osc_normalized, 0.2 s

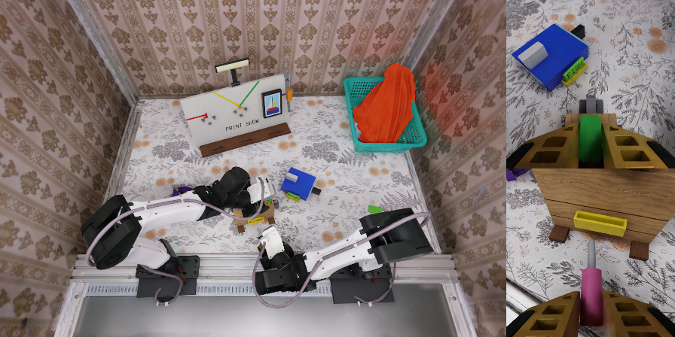R 66 -15 51, 69 38 -61, 49 -87 2, 15. L 188 -16 108, 20 -74 -64, -96 -26 0, 14. Camera -165 4 949, 49 2 -87, 0 -100 -3

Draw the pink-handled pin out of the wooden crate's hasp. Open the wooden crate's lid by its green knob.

[0.000, 0.001, -0.020, 0.003, -0.006, 0.003, 1.00, 0.000, 0.000, 0.000, 0.000, 0.000, 0.000, 0.92]
